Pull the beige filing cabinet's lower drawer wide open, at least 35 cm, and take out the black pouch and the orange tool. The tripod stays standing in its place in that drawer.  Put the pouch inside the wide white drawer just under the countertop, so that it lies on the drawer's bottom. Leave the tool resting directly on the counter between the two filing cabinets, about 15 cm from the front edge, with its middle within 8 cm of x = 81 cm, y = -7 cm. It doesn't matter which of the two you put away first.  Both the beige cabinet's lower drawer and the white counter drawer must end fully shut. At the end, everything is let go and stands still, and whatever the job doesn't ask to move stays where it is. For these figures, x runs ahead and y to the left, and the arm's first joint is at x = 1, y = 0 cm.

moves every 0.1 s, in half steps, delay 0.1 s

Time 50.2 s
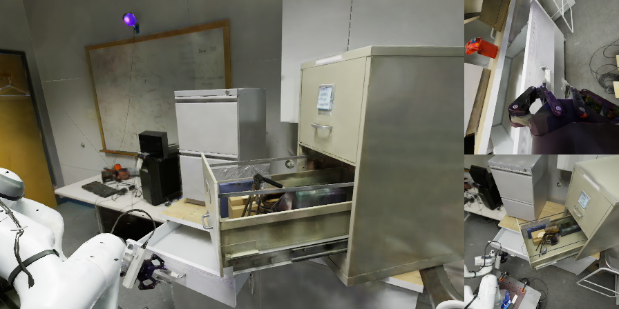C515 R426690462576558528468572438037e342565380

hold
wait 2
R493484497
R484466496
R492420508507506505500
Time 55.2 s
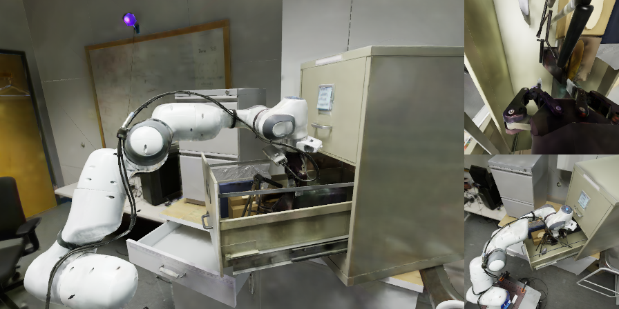C515 R558595460508599514481487597061e442537403

R489496517510492502500
R489496515510492502500
R490496513508492501500
R490498509507494503500
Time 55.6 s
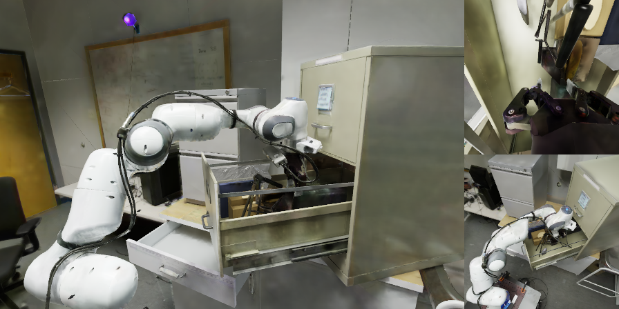C515 R557595461507598516479486597061e442537403

R493498506506496502500
R495500502
hold
hold
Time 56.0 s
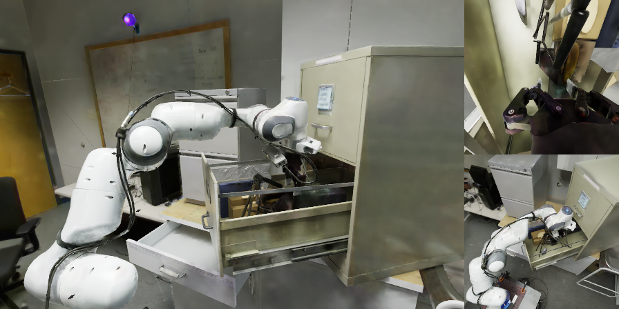C515 R556595462506598519477483596061e442536402

hold
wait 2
R501514498500500504500
R499530497501500509500
R495554496503500519500
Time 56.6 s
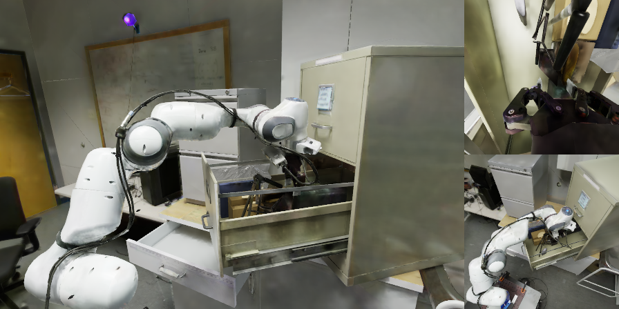C515 R556595462506598520477482596061e442536401

R492574492502500525500
R491578492501498524500
R491574490499498519500
R488566493497498516500
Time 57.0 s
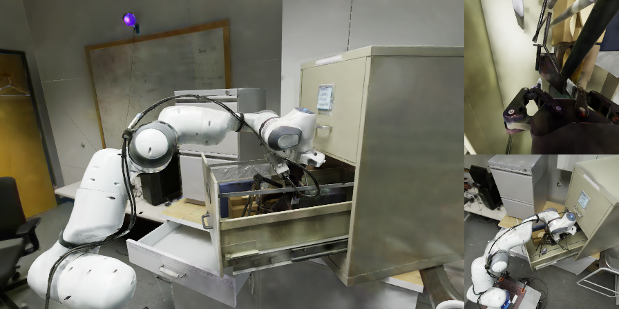C515 R554603462496597524479476595061e445537402

R484564497496498516500
R485552500495498511500
R487542501496500509500
R487536499496500509500
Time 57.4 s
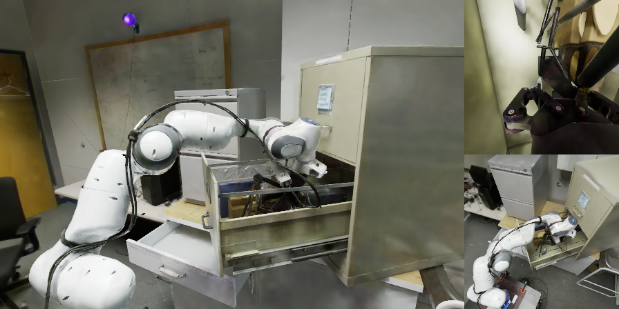C515 R553611460490596524480474595061e448539402

R486540498496500509500
R484544497494498508500
R484544497494498508500
R482548497493498510500
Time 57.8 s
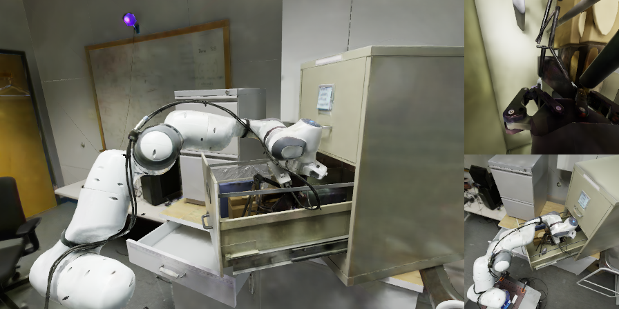C515 R553611461489596526481473594061e448539402

R478554495493498510500
R476560494493498512500
R476558494491498511500
R476558494491498511500
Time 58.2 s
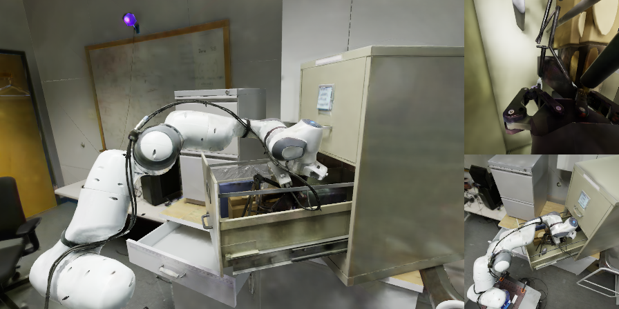C515 R553611461489596527481471594061e448539402

R476558494490498509460
R478558495490498509460
R478560491489498511460
R480566485487498510460
